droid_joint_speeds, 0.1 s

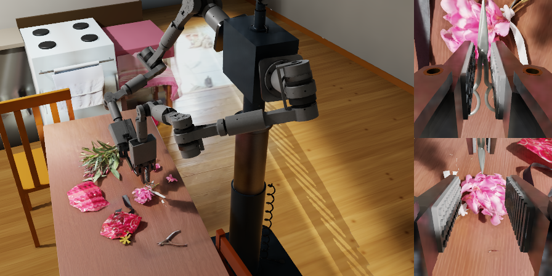R joints -70 78 74 -67 92 73 -95, 464 -110 122, -12 81 -58, 99 15 1, 32. L joints 7 104 -1 -56 -85 66 -4, 448 -26 110, 1 -7 -100, -98 -19 1, 11. Torso joints 309. Base. Camera 715 1365 1261, -29 -77 -56, -93 36 0

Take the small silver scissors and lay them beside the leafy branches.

[0.00, 0.00, 0.00, 0.00, 0.00, 0.00, 0.00, 0.60, -0.02, 0.08, 0.00, 0.14, -0.06, 0.00, 0.21, 0.93, 0.000, 0.000, 0.000, 0.00]
